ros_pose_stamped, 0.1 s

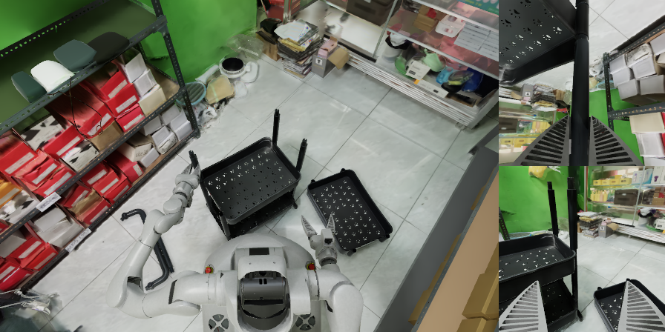R 338 -267 529, 93 -1 -38, -2 -100 0, 119. L 591 293 600, 89 -10 -45, 11 99 0, 25. Camera -138 21 1786, 52 1 -85, -3 -100 -3
right_pose: {position: {x: 0.3376, y: -0.2666, z: 0.5285}, orientation: {x: 0.830, y: -0.008, z: 0.558, w: 0.002}}
right_gripper: {position: 0.1189}
left_pose: {position: {x: 0.5913, y: 0.2933, z: 0.6003}, orientation: {x: 0.047, y: 0.850, z: -0.029, w: 0.524}}
left_gripper: {position: 0.0254}

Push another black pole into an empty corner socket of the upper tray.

right_gripper: {position: 0.1195}
left_pose: {position: {x: 0.5931, y: 0.2930, z: 0.5983}, orientation: {x: 0.045, y: 0.847, z: -0.031, w: 0.529}}
left_gripper: {position: 0.0000}
